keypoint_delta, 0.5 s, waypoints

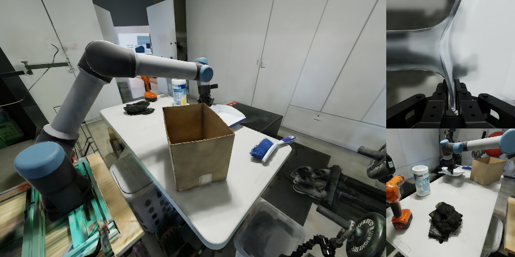R 78 365 799, 11 94 -31, 66 -30 -68, 7. Camera 447, -1 53 85, 100 2 0

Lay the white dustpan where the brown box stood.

R293493511509497495501502507
